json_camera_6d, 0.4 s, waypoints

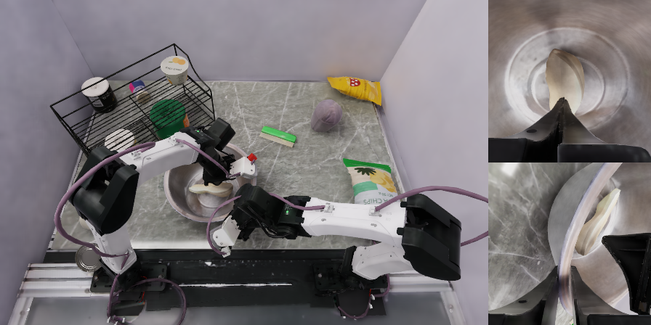R -23 135 803, -63 18 76, -53 -81 -24, 15. L -78 63 884, 34 48 81, -1 86 -51, 0. Camera 861, 2 -51 -86
{"right": {"position": [-0.023, 0.135, 0.803], "rotation": [-0.574, 0.550, -0.607, -0.529, -0.815, -0.239], "gripper": 0.015}, "left": {"position": [-0.078, 0.063, 0.884], "rotation": [0.941, -0.161, -0.296, -0.013, 0.860, -0.510], "gripper": 0.000}}

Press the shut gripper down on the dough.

{"right": {"position": [-0.023, 0.135, 0.802], "rotation": [-0.573, 0.550, -0.607, -0.529, -0.815, -0.239], "gripper": 0.007}, "left": {"position": [-0.087, 0.082, 0.913], "rotation": [0.945, -0.155, -0.288, -0.012, 0.863, -0.505], "gripper": 0.000}}
